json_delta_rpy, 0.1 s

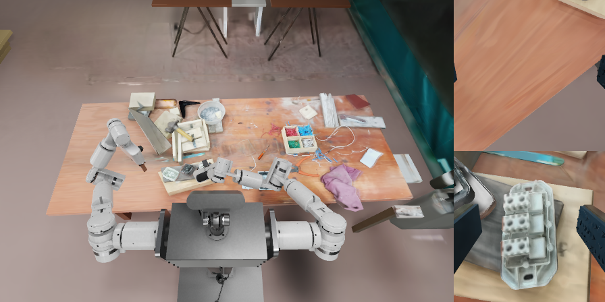R 440 91 128, 58 28 -77, 43 -90 0, 64. L 408 426 227, -6 -2 -100, -66 -75 6, 94. Camera -165 -22 1336, 51 -1 -86, -1 -100 1

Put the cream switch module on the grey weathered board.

{"right": {"position": {"x": 9.0, "y": -14.7, "z": 1.5}, "rotation": {"roll": -0.9, "pitch": 1.1, "yaw": -0.9}}}
